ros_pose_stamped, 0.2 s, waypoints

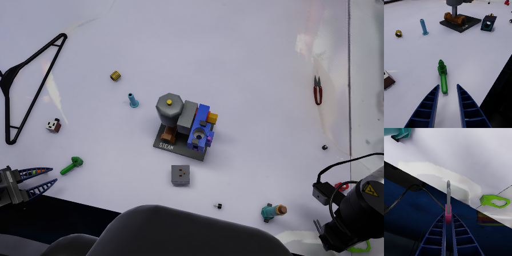R 165 -347 90, -36 -5 -93, 51 -85 -15, 8. L 181 398 49, 63 -65 -42, -72 -69 -3, 30. Camera 127 -17 776, 36 8 -93, 22 -98 0
right_pose: {position: {x: 0.1649, y: -0.3468, z: 0.0900}, orientation: {x: -0.943, y: -0.276, z: 0.183, w: 0.027}}
right_gripper: {position: 0.0082}
left_pose: {position: {x: 0.1810, y: 0.3984, z: 0.0493}, orientation: {x: 0.773, y: -0.339, z: 0.498, w: 0.200}}
left_gripper: {position: 0.0301}

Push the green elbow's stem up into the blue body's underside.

right_pose: {position: {x: 0.1667, y: -0.3317, z: 0.1177}, orientation: {x: -0.942, y: -0.269, z: 0.188, w: 0.067}}
right_gripper: {position: 0.0000}
left_pose: {position: {x: 0.1817, y: 0.3999, z: 0.0463}, orientation: {x: 0.780, y: -0.334, z: 0.492, w: 0.196}}
left_gripper: {position: 0.0303}
